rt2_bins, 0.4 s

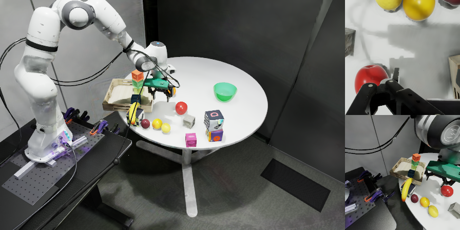R 486 -320 122, 0 -3 -100, -17 98 -3, 80. Camera -551 -917 1039, 68 34 -65, 46 -89 1

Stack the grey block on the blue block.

0 126 88 128 129 128 115 24
